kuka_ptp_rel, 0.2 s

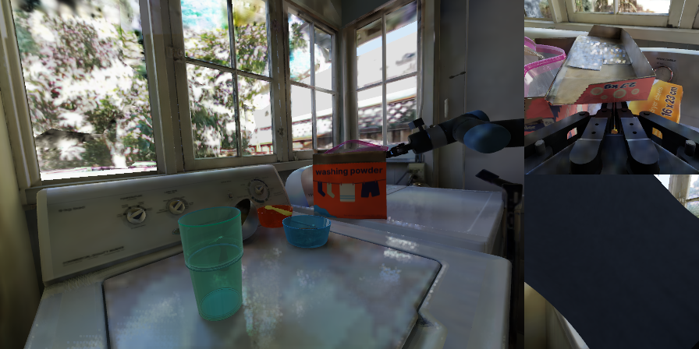R joints -237 -47 83 -145 -21 -70, 701 -413 190, 85 41 -34, 44 -90 -1, 2. Camera 346 421 230, 79 -61 -9, -61 -79 -7

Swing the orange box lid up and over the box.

PTP_REL {A1 -0.03, A2 -2.45, A3 -0.64, A4 3.19, A5 0.01, A6 -0.09}
GRIP(0.1)
